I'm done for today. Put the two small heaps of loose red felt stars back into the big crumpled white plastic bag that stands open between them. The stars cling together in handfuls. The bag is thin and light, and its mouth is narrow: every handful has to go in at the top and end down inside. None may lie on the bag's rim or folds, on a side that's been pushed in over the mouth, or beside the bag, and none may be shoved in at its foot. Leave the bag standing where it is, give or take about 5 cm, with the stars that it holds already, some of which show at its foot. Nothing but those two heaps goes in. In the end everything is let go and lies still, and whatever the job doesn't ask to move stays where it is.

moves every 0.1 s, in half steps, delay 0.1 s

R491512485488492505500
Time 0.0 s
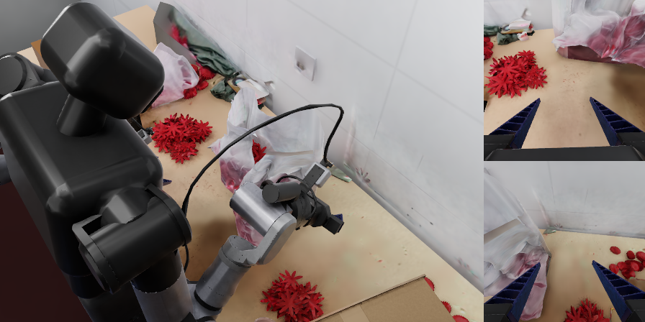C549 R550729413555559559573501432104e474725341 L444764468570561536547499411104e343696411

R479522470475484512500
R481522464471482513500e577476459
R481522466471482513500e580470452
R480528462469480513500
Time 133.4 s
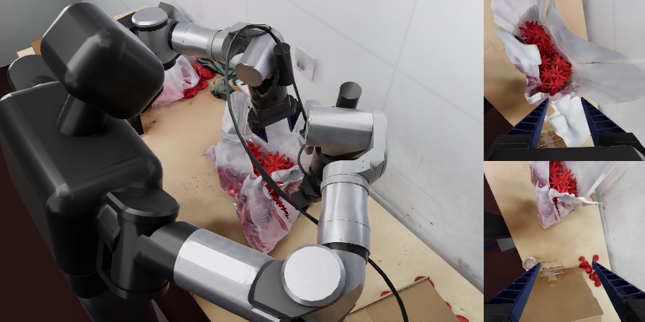C549 R545703394501596527592488537103e525644317 L524720460518597516592478534068e450656476

L456404526502500496535
L421446557502500498535
L401480579500500500522
L402492573
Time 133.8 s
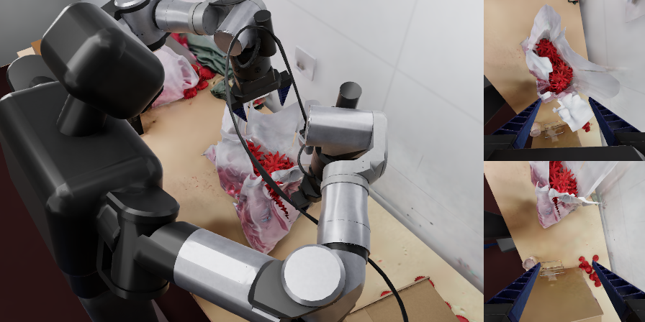C549 R545703394501596527592488537103e525644317 L512705468518597516591477534101e441649484

L399498578e389480564
L398498576e384474551
L397498582
L399498578
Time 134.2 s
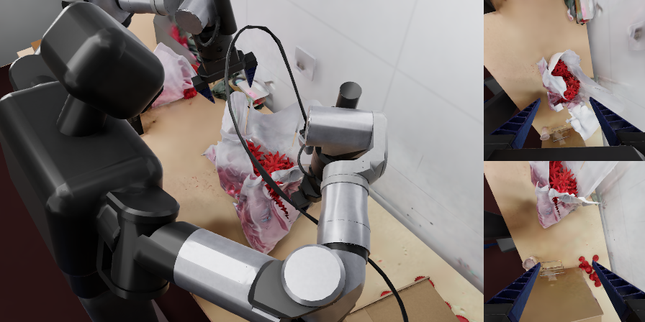C549 R545703394501596527592488537103e525644317 L491704484519597516591477534102e418646497

L399496578
L401496577
L399498580
L399498580
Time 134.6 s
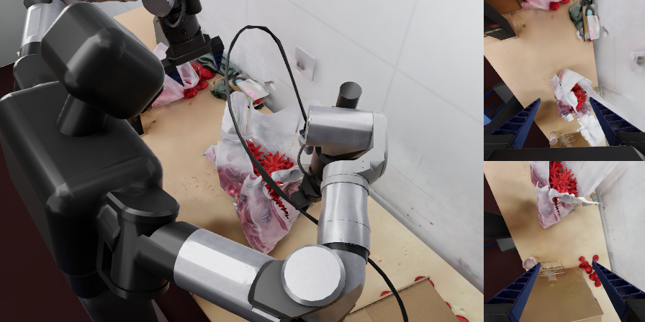C549 R545703394501596527592488537103e525644317 L470703500519597516591477533102e394643500

L440498548
L483500514
hold
hold
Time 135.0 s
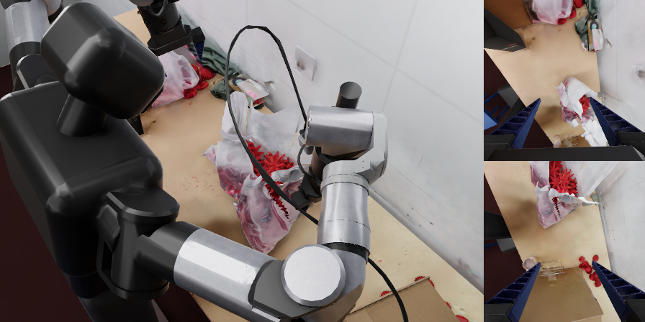C549 R545703394501596527592488537103e525644317 L460703508519597516591477534102e382640498

hold
hold
hold
hold
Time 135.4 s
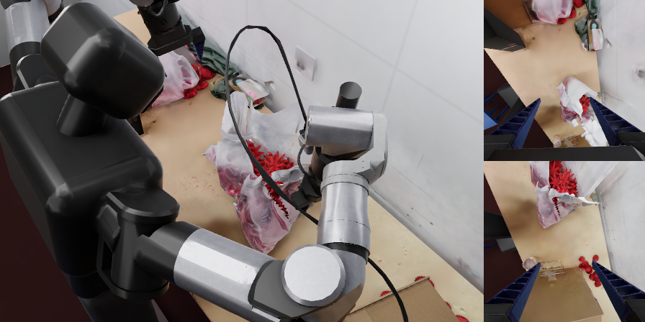C549 R545703394501596527592488537103e525644317 L460703508519597516591477534102e382640498

hold
hold
hold
hold
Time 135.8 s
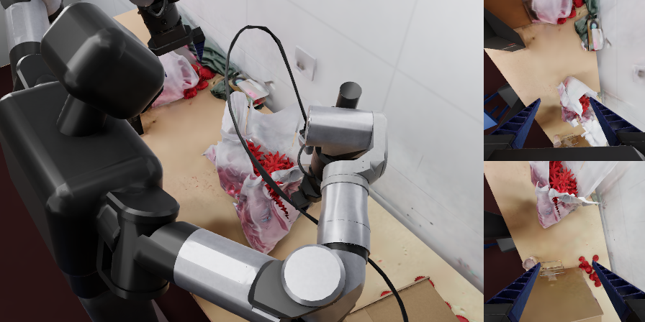C549 R545703394501596527592488537103e525644317 L460703508519597516591477534103e382640498

hold
hold
hold
hold
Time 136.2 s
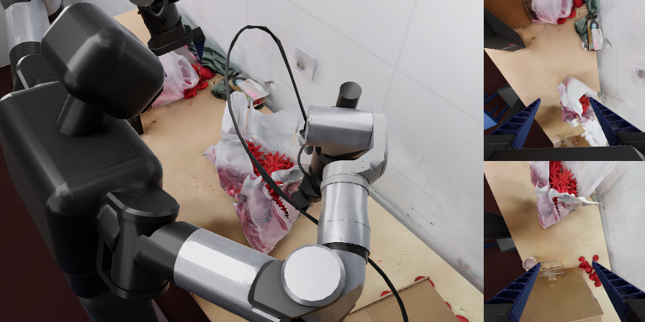C549 R545703394501596527592488537103e525644317 L460703508519597516591477534103e382640498

done
